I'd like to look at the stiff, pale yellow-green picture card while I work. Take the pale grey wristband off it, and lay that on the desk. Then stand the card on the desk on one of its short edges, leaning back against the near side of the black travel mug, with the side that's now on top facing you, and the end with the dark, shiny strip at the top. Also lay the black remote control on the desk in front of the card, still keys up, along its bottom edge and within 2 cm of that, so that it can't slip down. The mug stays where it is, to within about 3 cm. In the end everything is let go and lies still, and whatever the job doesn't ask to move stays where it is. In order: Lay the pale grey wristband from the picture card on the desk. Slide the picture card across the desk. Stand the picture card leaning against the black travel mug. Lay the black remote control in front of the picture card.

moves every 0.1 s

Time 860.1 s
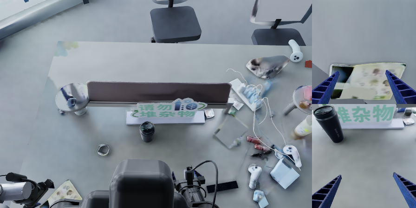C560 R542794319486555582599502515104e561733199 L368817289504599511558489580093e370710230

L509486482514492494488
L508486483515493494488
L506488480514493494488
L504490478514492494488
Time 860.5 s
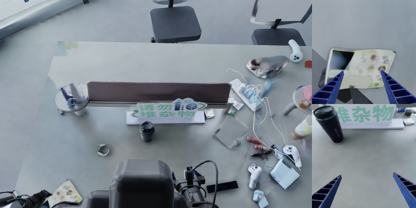C560 R542794319486555582599502515104e561733199 L372812282512594533548466581075e380707211

L503493475514492494488
L500495471514491494489
L499495470514491494493
L500495470513491494500
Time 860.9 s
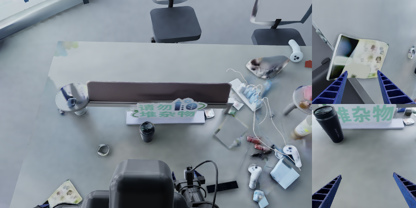C560 R542794319486555582599502515104e561733199 L374809272515583554536444575060e398712196

L499498472513491493500
L499501473514492493500
L498505476514492494500
L498509477514491493500
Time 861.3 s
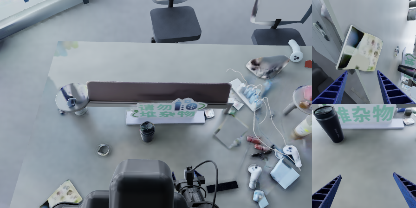C560 R542794319486555582599502515104e561733199 L375809260516566574521425562060e411723194

L498513480514491493500
L498516483512492494500
L498511490507495496500
L498511497504497498500
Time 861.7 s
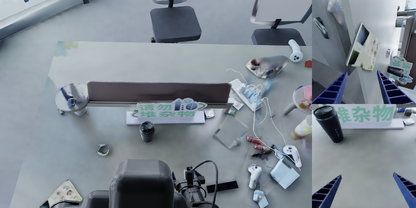C560 R542794319486555582599502515104e561733199 L375814254513553584510415552060e411733200

L499512500504498499500
L499512500503498498500
L498509500502498499500
L498507500502499499500
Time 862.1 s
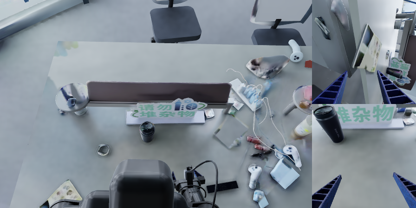C560 R542794319486555582599502515104e561733199 L375818254512550586508413549060e408737205

L499504501
L498504502
L499505501502499500500
L500505502
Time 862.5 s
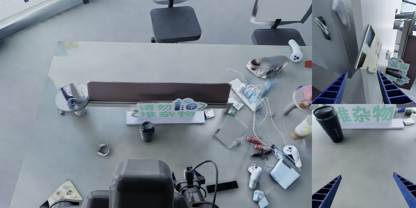C560 R542794319486555582599502515104e561733199 L375820254512548587507412548060e406739209

L499506502
L499503501
hold
Le496502505
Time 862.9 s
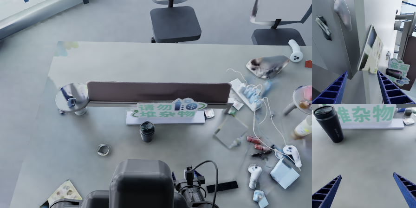C560 R542794319486555582599502515104e561733199 L375821254511548587506412547060e405741210

Le496502505
Le496502505
Le497502505
Le497502505
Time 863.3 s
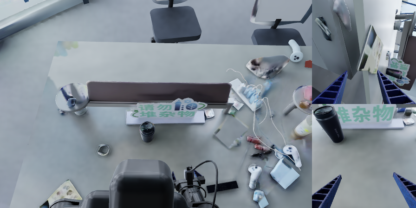C560 R542794319486555582599502515104e561733199 L375821254511548587507412547060e405741211

Le497502504
Le496501504
Le496501504
Le496501504
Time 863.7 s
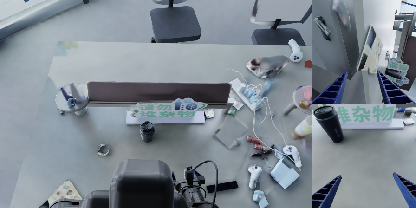C560 R542794319486555582599502515104e561733199 L375821254512547587506412547060e405741211

Le496501504
Le496501504
Le496501504
Le496501504
L500502503e498502504
L501503506e499503504
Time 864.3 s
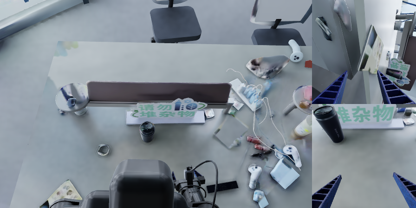C560 R542794319486555582599502515104e561733199 L375822254511548587507412547060e405741211

L502506514
L504508519e503507506
L504506517
L503503512
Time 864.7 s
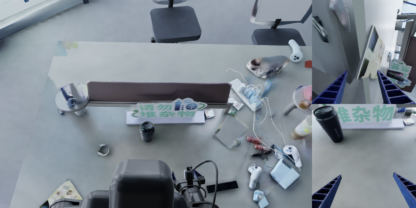C560 R542794319486555582599502515104e561733199 L376824260511548587506412548060e406743212

L501502506501500500460
L502501504501500499460
L501500502501500499460
L500499501501500500473
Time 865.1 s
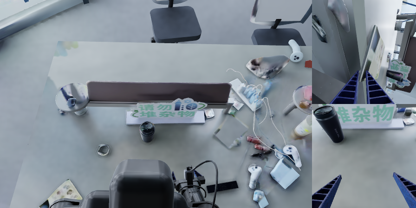C560 R542794319486555582599502515104e561733199 L376825261511547587506412547015e406743213

L500500501500500500485
L500500501500500500486
L500500500500500500486
L501495500
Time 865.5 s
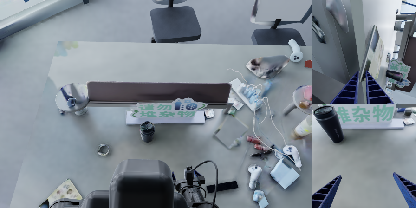C560 R542794319486555582599502515104e561733199 L376824262511547588506412546014e407743212

L501490501
L501479502
L501471504
L501463509500501501488
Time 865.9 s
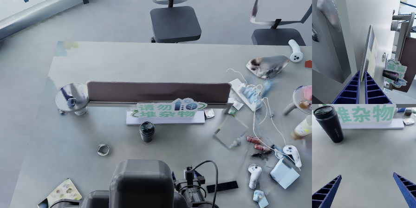C560 R542794319486555582599502515104e561733199 L376817262511547588505412547011e412739205

L502459514500501501489
L504456518501502501491
L505457520501501501493
L504467516500501501495
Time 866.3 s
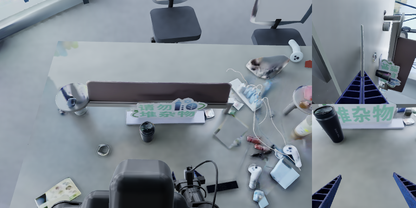C560 R542794319486555582599502515104e561733199 L377799270511547587505412547004e418729195

L503477511e498480489
L502488505e495486494
L503496501
L502499501
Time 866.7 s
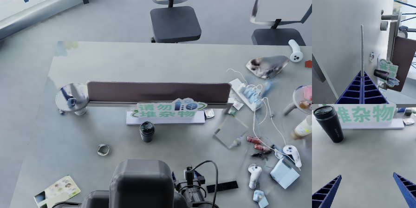C560 R542794319486555582599502515104e561733199 L377795271511548587506412547004e418725193

L501499501
L501498501
L501498501
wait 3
L503498503501503501497
L506497505502505502497
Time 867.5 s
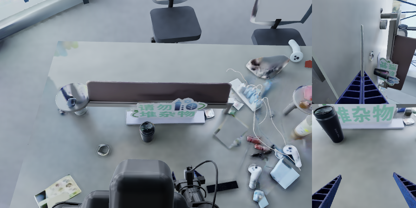C560 R542794319486555582599502515104e561733199 L378795272513547587507412547003e417725193

L512494510504509505497
L517492513506513507497
L519490516507515507497
L519489516506515508497e487499504
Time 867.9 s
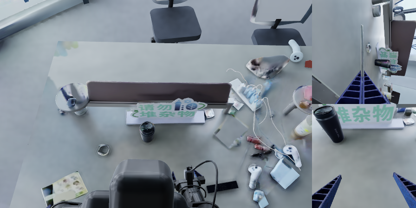C560 R542794319486555582599502515104e561733199 L385791277525542587525410536003e415726194

L519489517506516508497e487498504
L521490516506516507497
L521490519507516507497
L521489519507516508497
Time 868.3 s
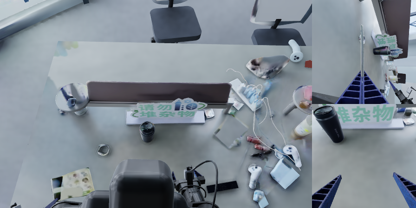C560 R542794319486555582599502515104e561733199 L394787284541538583542411520003e410727196

L521490519507515508497
L522490519507515508497
L523490520507516508497
L523489521507516508497
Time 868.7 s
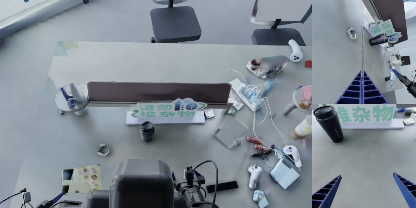C560 R542794319486555582599502515104e561733199 L403783291554536576555416501003e405728200

L523490522506516507497
L523490522506516507497
L524491522507516508497
L524492522507516508497
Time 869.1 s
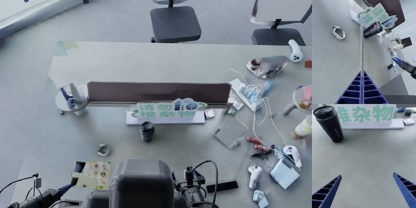C560 R542794319486555582599502515104e561733199 L411780299565537566561422484003e399730205

L524491523507516508497
L524491523508516508497
L526492523508516508497
L526493523507515508497
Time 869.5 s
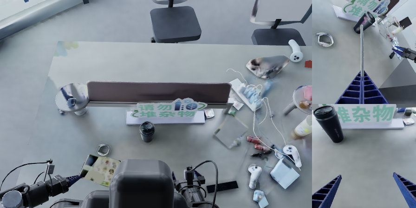C560 R542794319486555582599502515104e561733199 L422777308576540552563434460003e391733215

L527493524507515507497
L527494524507516507497
L528494524507516508497
L528494525507516508497
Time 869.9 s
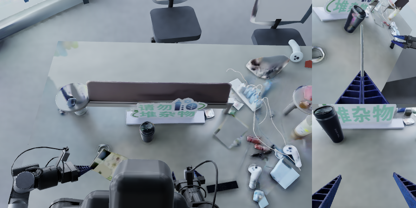C560 R542794319486555582599502515104e561733199 L432775316580545539559444442003e384735227

L529494524507516507497
L528495524507515507497
L517498515504509505497
L518498515504509505497
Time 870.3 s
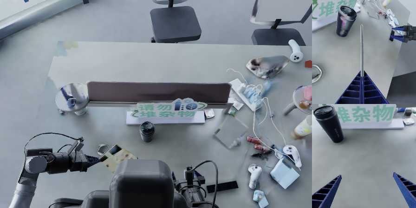C560 R542794319486555582599502515104e561733199 L443773325582550526550455426004e380737244

L524499519505513506497e501506541
L518496516505509504497e503506531
L518497516505508504497
L524499518505512506497
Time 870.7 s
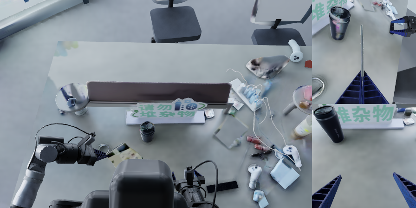C560 R542794319486555582599502515104e561733199 L451773331582555516541464416004e380738258

L519497516504510504497
L519499516504509505497
L525501519505512507497
L521497516505509504497
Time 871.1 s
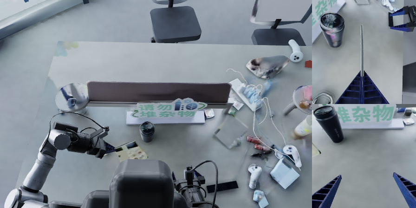C560 R542794319486555582599502515104e561733199 L460773338579561507530472409004e384737274

L520498515504509504497
L525501518505513506497
L522497516505510504497
L521499515504509504497
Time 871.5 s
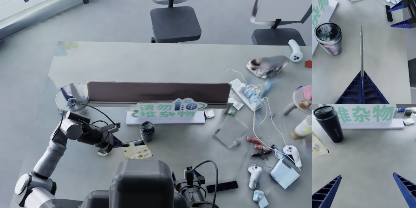C560 R542794319486555582599502515104e561733199 L468773343575566500518479404003e390736287

L526501517505512506497
L522498514504509504497
L518500513504508504497
L518503514504508505497
